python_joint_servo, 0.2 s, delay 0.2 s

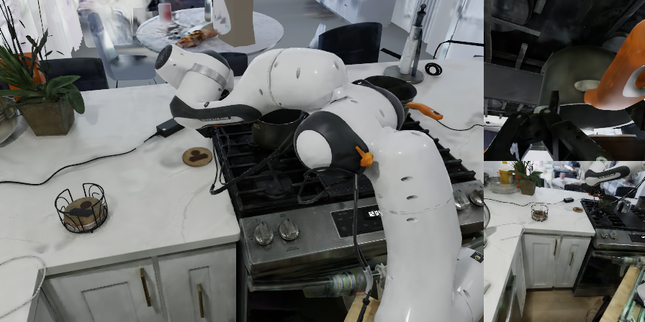R joints -19 30 7 -77 -46 97 107, 626 -333 160, -24 -63 -74, 94 -34 -2, 66. Camera 75 481 767, 44 -65 -62, -82 -57 1
arm.servo_j([-0.336, 0.524, 0.124, -1.343, -0.795, 1.695, 1.861])
arm.gripper.move(0.066)

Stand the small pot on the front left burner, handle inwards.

arm.servo_j([-0.338, 0.548, 0.119, -1.350, -0.797, 1.742, 1.890])
arm.gripper.move(0.065)
